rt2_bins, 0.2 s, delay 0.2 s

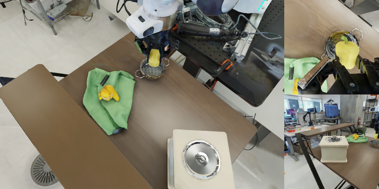R 479 -36 87, 0 0 -100, -60 80 1, 39. Camera 793 226 618, -31 -31 -90, -74 68 2

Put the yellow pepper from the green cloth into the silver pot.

0 132 127 117 128 128 128 254
